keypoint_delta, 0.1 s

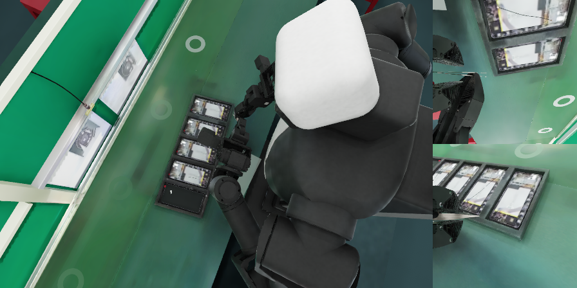R 85 860 348, -48 85 -20, 87 50 5, 8. L 88 845 313, 13 67 73, 38 -71 59, 22. Camera 959, 0 97 26, 100 0 0

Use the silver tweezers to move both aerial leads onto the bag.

R500500500507504501493496500 L501502502497504498501497503
